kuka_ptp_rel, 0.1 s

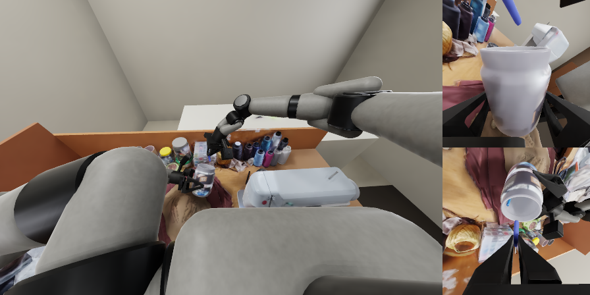R joints -71 14 -75 -76 -46 -54 -28, 434 112 234, -13 44 -89, -38 81 46, 8. L joints -9 76 -41 -107 58 2 -68, 345 147 144, -7 -97 -22, -78 -8 62, 86. Torso joints 659. Base. Camera 63 62 653, 70 -1 -72, -1 -100 0

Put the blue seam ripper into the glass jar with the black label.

R: PTP_REL {A1 0.04, A2 0.28, A3 -0.24, A4 -0.80, A5 0.00, A6 0.90, A7 0.00}
R: GRIP(0.0)
L: GRIP(45.6)
